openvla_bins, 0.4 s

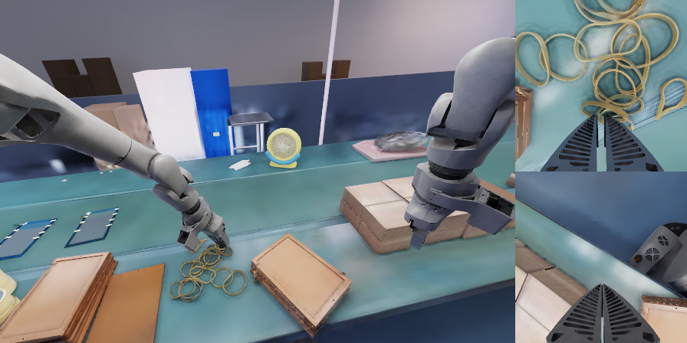R 388 181 508, 22 77 60, -73 54 -42, 0. L -120 266 757, 29 68 67, -87 -10 48, 11. Base. Camera 632, -4 -87 -50

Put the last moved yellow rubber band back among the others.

128 128 128 128 128 128 0 129 126 127 128 128 128 28 128 128 128
